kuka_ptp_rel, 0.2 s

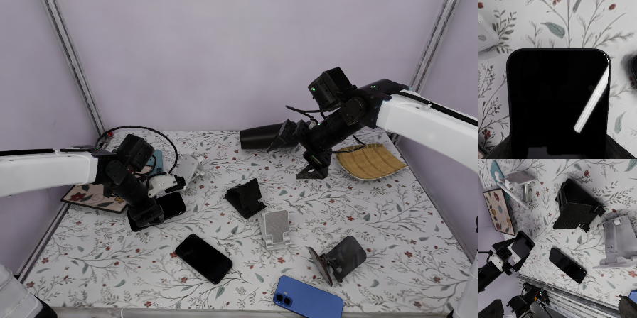R joints 34 104 101 -56 -25 59, 333 -92 232, 17 61 -78, -25 -73 -63, 95. L joints -24 92 59 -38 4 37, 311 245 77, 28 -20 -94, -87 -47 -16, 72. Camera -172 1 668, 76 3 -65, 3 -100 -1

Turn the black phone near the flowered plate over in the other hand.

R: PTP_REL {A1 -0.08, A2 3.44, A3 4.87, A4 -1.20, A5 -4.33, A6 2.56}
L: PTP_REL {A1 -5.22, A2 -2.02, A3 0.21, A4 1.93, A5 -5.14, A6 -3.67}
L: GRIP(30.4)
